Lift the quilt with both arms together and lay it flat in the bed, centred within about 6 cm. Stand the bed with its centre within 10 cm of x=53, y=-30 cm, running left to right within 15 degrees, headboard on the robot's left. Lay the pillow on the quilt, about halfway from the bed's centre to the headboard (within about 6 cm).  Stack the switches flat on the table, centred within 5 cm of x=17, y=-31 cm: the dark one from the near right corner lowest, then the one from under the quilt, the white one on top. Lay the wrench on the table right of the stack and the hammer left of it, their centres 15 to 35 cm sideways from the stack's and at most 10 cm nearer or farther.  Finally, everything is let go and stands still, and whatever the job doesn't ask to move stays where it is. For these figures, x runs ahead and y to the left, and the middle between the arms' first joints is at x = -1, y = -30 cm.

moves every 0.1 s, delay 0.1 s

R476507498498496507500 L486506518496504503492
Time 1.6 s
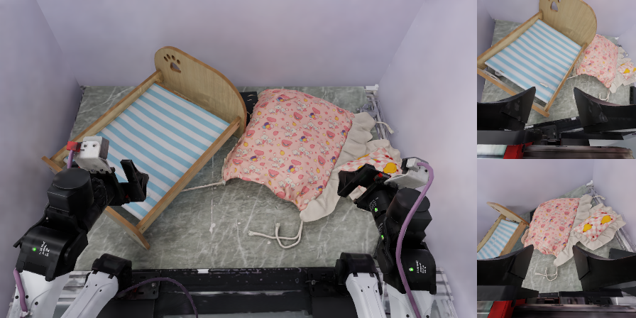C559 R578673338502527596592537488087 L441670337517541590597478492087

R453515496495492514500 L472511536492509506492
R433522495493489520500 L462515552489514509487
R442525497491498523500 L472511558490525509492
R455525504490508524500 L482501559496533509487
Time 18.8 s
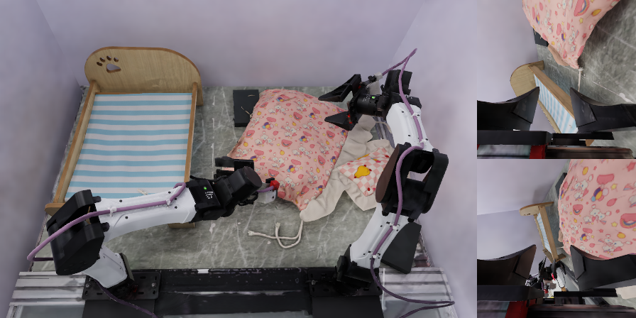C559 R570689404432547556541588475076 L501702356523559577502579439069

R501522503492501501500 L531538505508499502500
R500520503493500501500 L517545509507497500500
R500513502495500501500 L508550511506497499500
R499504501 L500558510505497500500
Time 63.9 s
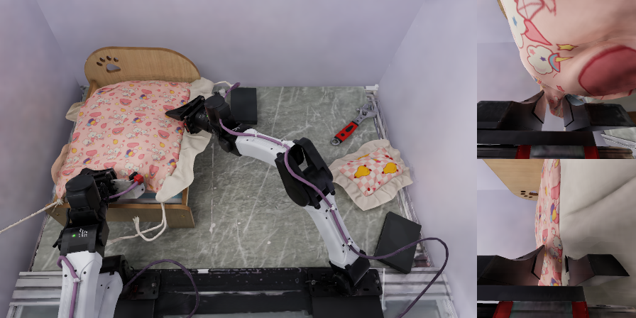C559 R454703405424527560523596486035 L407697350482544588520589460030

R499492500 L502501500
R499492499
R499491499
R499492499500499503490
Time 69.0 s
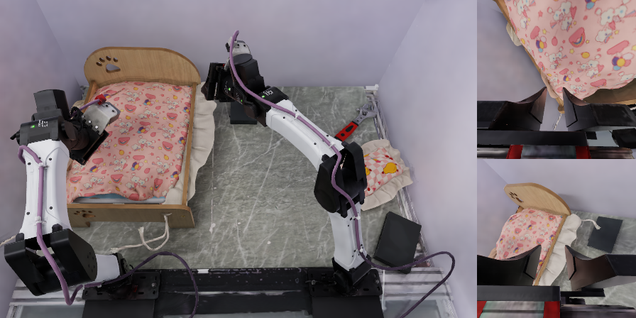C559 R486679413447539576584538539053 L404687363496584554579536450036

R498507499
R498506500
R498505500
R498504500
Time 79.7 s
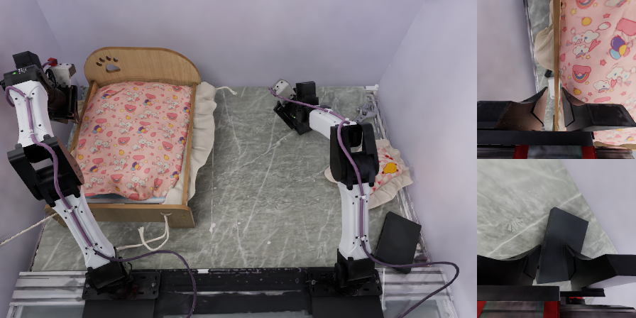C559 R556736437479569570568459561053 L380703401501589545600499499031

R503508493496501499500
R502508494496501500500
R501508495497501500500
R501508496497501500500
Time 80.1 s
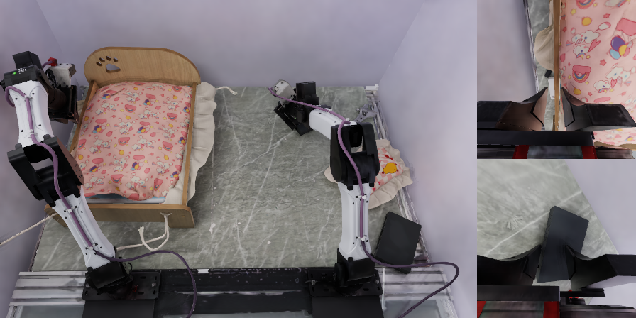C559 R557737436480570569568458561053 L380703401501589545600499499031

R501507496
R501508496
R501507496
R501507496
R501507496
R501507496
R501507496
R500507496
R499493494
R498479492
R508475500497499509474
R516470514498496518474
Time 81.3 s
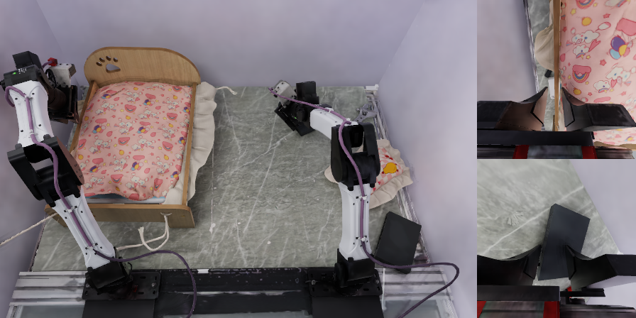C559 R558736434482573566568460562051 L380703401501589545600499499031

R528471532501494529460
R538476546503492536467
R540482558507491537479
R536489559509488537500
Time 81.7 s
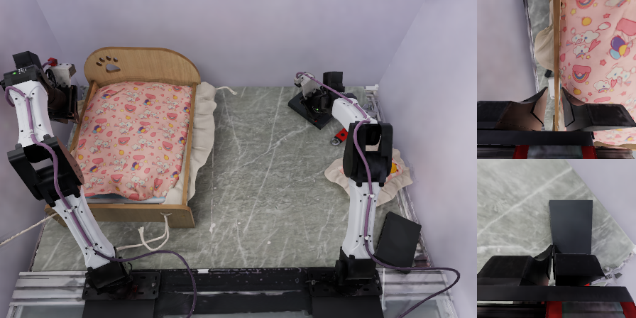C559 R574733437468574560577483562001 L380703401501589545600499499031

R511499544508486528500
R490509529507485520500
R473521514504487510500
R469531511503489503500
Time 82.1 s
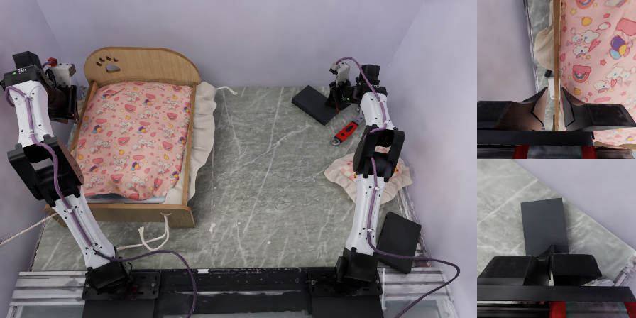C559 R589733449450561561578502562000 L380703401501589545600499499031

R464531505500492498500
R459531501497494496500
R454531493493496492500
R448531487488497488500
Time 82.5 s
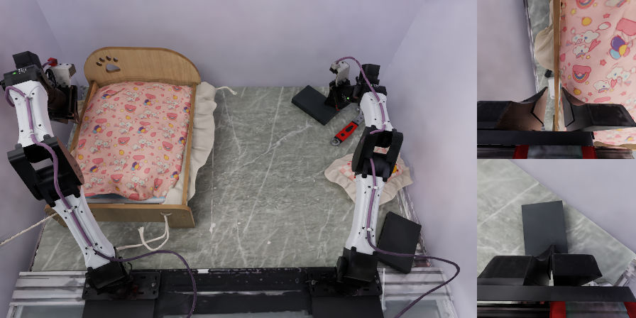C559 R588733450449561561578502563000 L380703401501589545600499499031

R443532479486499489500
R441532472485500492500
R500500500500500500500
R500500500500500500500
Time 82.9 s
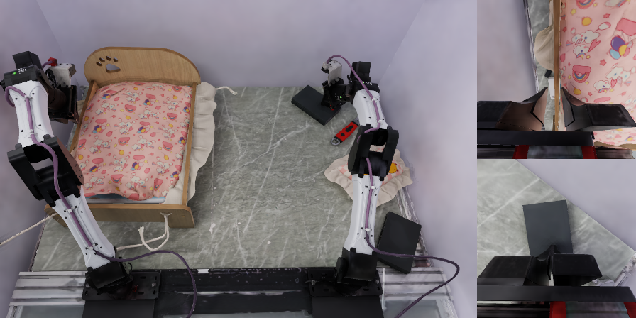C559 R584733448457568560580498560000 L380703401501589545600499499031

R505502506502498502500
R501503510504498501500
R498502512506497500500
R496502513506497500500
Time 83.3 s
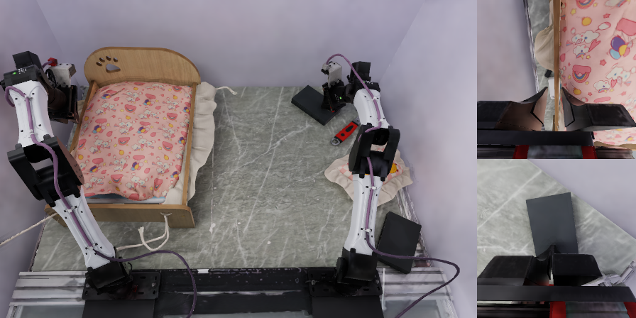C559 R584733445457570557581502559000 L380703401501589545600499499031

R497502513506497500500
R497493513506497499540
R497484512506497499540
R499479517508499501540
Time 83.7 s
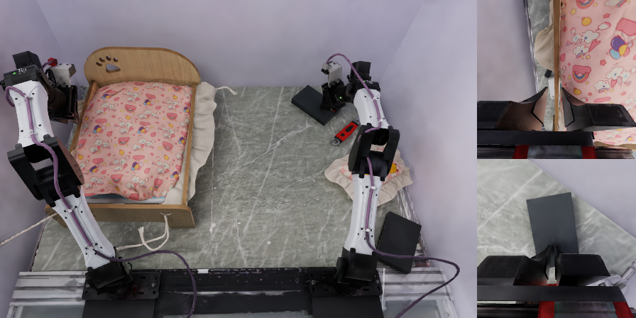C559 R584733445456570556581503559023 L380703401501589545600499499031

R502475523512500502510
R507476537519502505490
R511477549526505509485
R512478557530505511473
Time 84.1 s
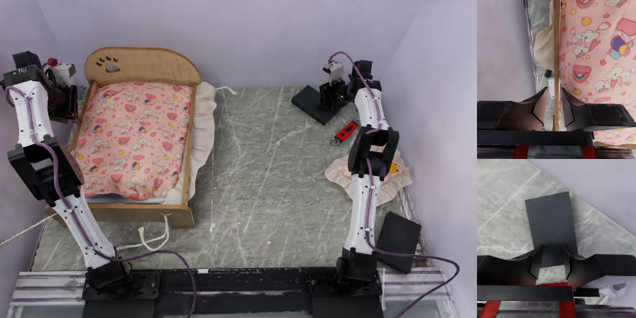C559 R586733446456569557582505557038 L380703401501589545600499499031

R508479557531504511483
R503480552529502510489
R494481540524500507500
R491481534521498506484
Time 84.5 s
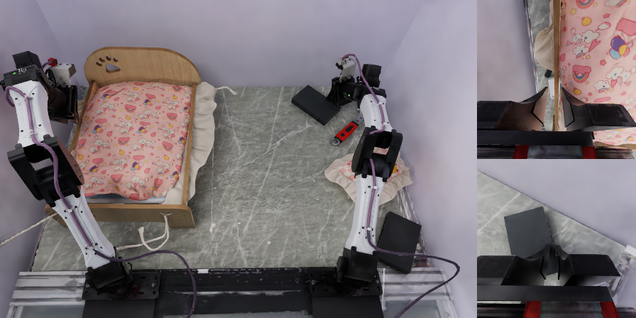C559 R593733457457554572587503549016 L380703401501589545600499499031

R490482530519498505484
R492482529519498504492
R492473529520498503500
R490465527520497503500
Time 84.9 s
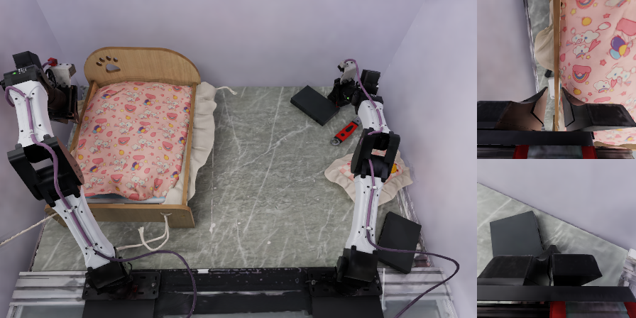C559 R595738461458548577589504546000 L380703401501589545600499499031

R489463527520496503500
R489462527520496503500
R489461526520496502500
R488460522519495501500
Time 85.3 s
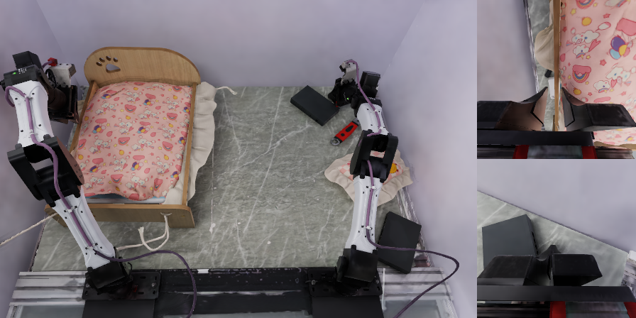C559 R596739464459543580590505544000 L380703401501589545600499499031

R488460520518495500500
R488460518517495500500
R488460517516495499500
R488461517516495499500
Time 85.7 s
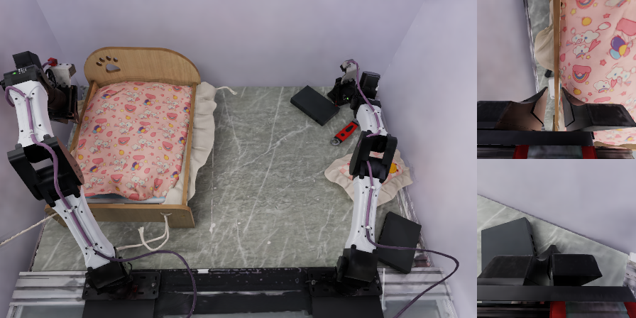C559 R596739465459541581590505543000 L380703401501589545600499499031

R489461517516495499500
R489461516516495499500
R491462515515495498500
R494466513513497498500
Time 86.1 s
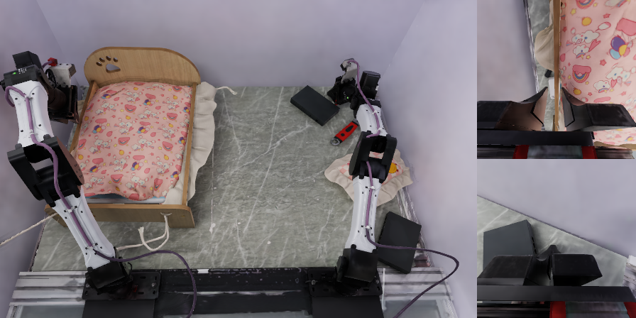C559 R595737467457538582589505545000 L380703401501589545600499499031

R496471511511498498500
R498480508508499498500
R497488504505499499500
R498491502
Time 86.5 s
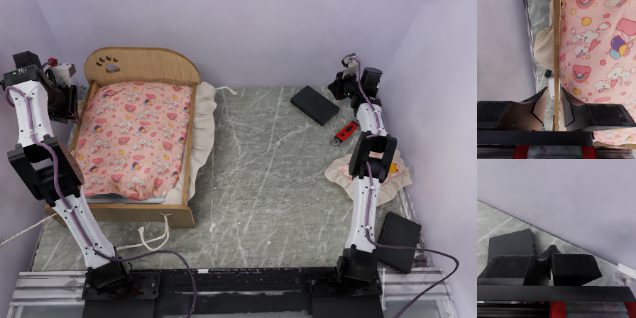C559 R594731469456531584588500547000 L380703401501589545600499499031

R500494501
R501497500
R501498499
R501498499
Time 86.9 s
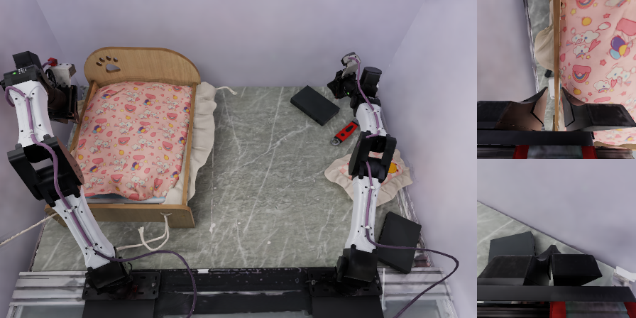C559 R594730470455530584588498547000 L380703401501589545600499499031

R501498499
R501498499
R501498499
R501498499
R501498499
R501498499
R501498499
R501497500
R501497500
R501497500
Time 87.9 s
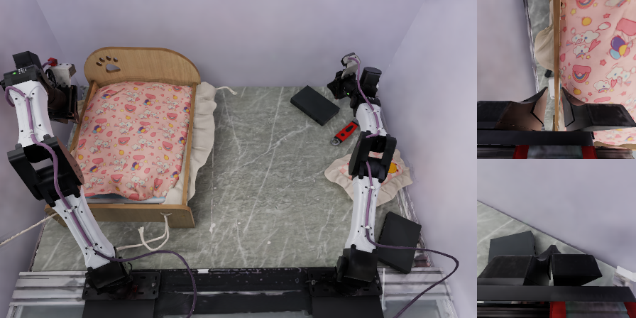C559 R594730470455530584588499547000 L380703401501589545600499499031

R501496500
R501496501
R501498500
hold
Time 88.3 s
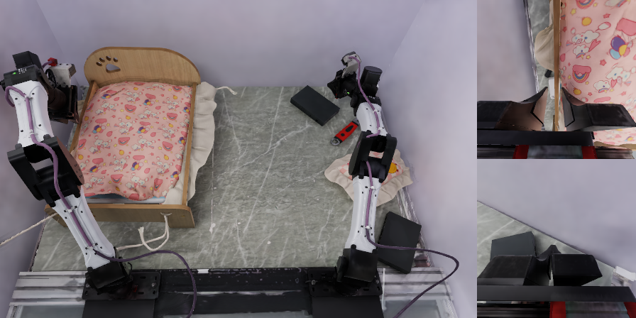C559 R594729470455530584588499547000 L380703401501589545600499499031

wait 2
R502513498496501500500
R503524496493502500500
R503531497494502500500
R503536499496502500500
R501534498496502499500
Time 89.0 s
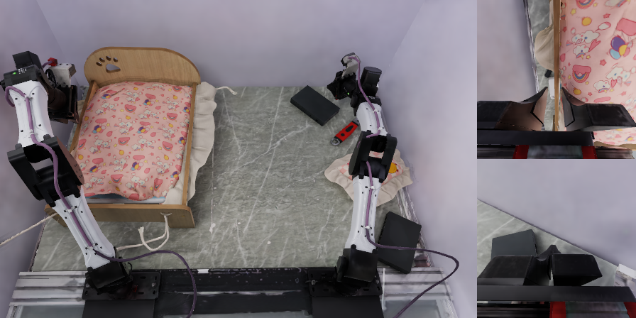C559 R594731469455532583588501547000 L380703401501589545600499499031

R499535496494502498500
R495538491490502496500
R492536488488501494500
R486532483485500493500
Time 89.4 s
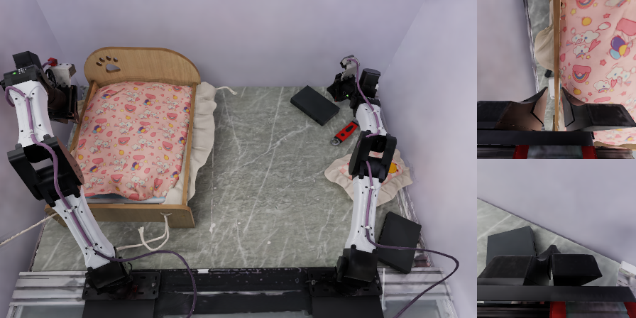C559 R594735468457536583589501546000 L380703401501589545600499499031

R481524479484500492500
R479516475487500493500
R474516470490499496500
R472515469493499498500
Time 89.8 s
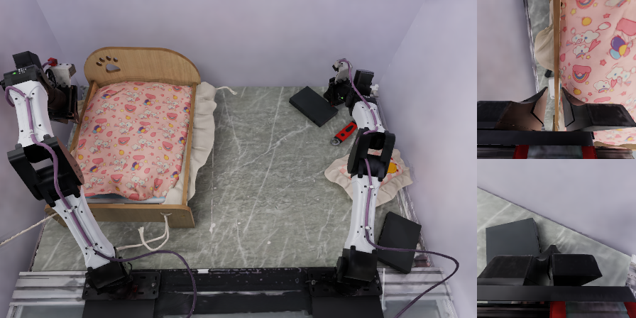C559 R590738462460548578589501545000 L380703401501589545600499499031

R472516472496499499500
R473514476
R472513477
R471511477
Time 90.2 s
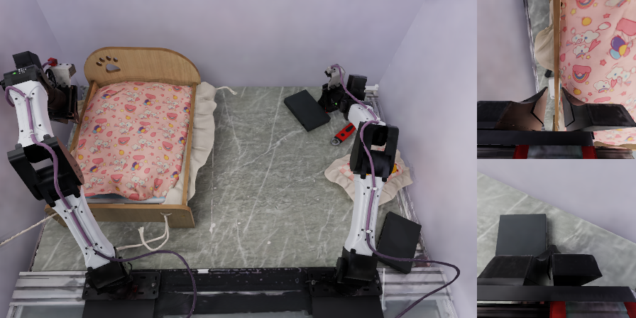C559 R584737454460551576589501546000 L380703401501589545600499499031

R470508477
R470507477
R471506478
R472505479501500501500
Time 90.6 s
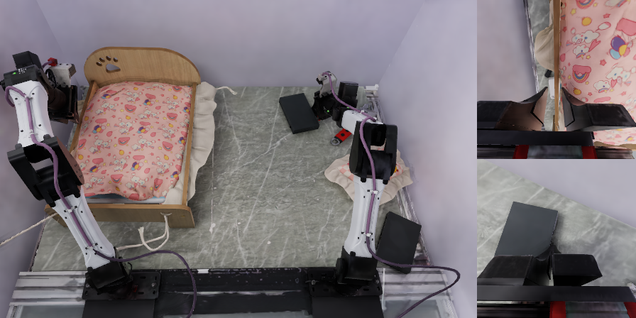C559 R575739444460553575588501547000 L380703401501589545600499499031

R473503481
R476503484
R478502488
R485502495
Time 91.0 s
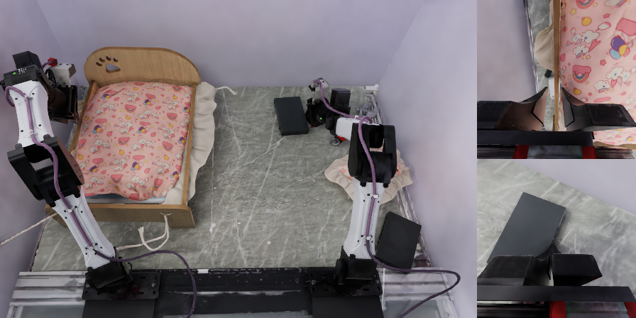C559 R568739437459553574588501548000 L380703401501589545600499499031

R491502499
R496491503501501501514
R499481503501501501510
R501470504501501501518
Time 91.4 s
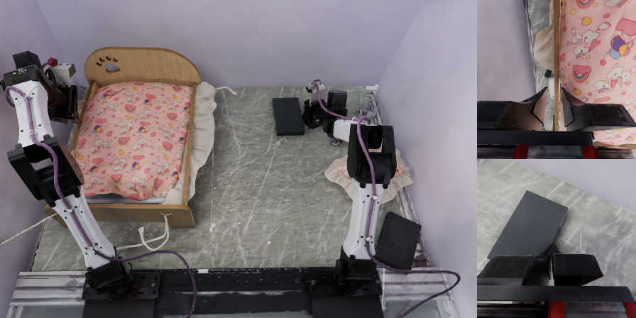C559 R566738436459553575588501547006 L380703401501589545600499499031

R502463505501500501507
R499463508501501501515
R496466511500501501510
R483480517498504500516
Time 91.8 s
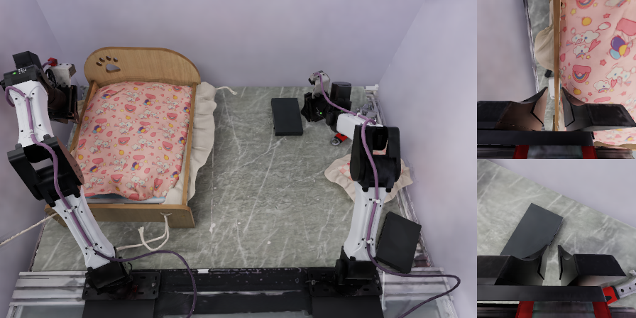C559 R567727437460551576588500547024 L380703401501589545600499499031

R474493523496508500509
R471503522495509500506
R467516523493510500509
R473534521490511500509
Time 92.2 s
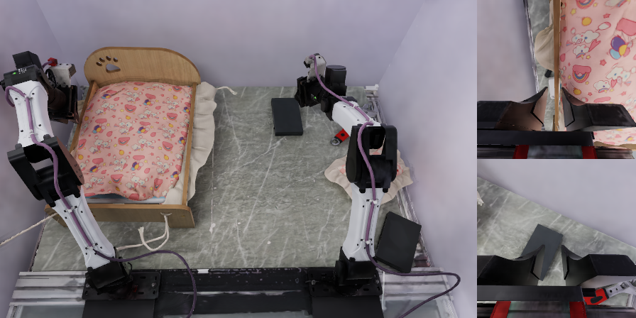C559 R559714443462547579589497545038 L380703401501589545600499499031

R479543520488513499506
R490544514489511499500
R491538512490510499509
R492532512492509499509
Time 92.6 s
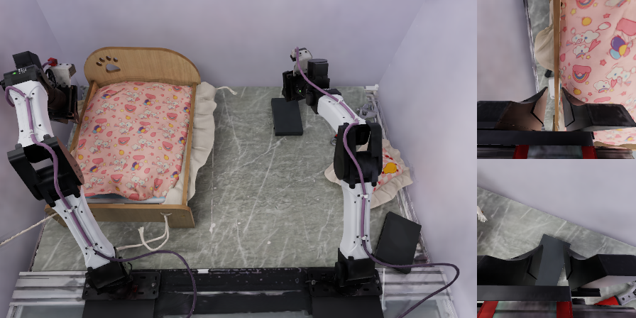C559 R551716448467551580592499538046 L380703401501589545600499499031

R491528514494508499507
R491530511494507499500
R491534508493506499500
R492535508493506499500
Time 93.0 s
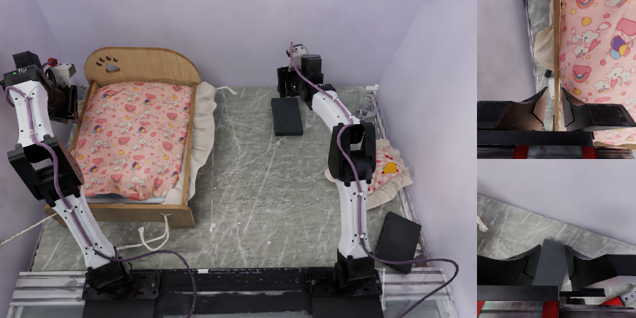C559 R548715452471552581594499534054 L380703401501589545600499499031

R494534508493505499500
R494534508493505499500
R494533508494505499500
R495533506494504499500
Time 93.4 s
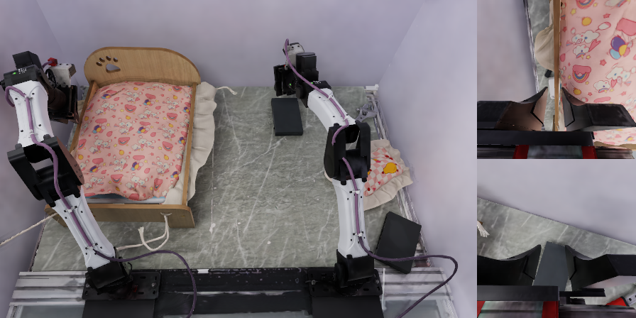C559 R546715454474553581595500531054 L380703401501589545600499499031

R497534503494504499500
R499534502495503499500
R500533503495503499500
R500532503496503499500
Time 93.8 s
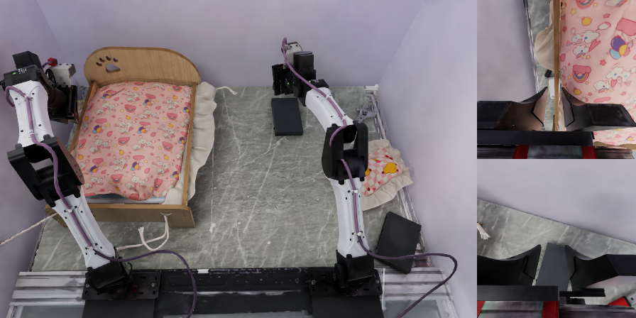C559 R545716454475554580595500530054 L380703401501589545600499499031

R500532503496502499500
R500531503496502499500
R499523503497501499500
R499511503
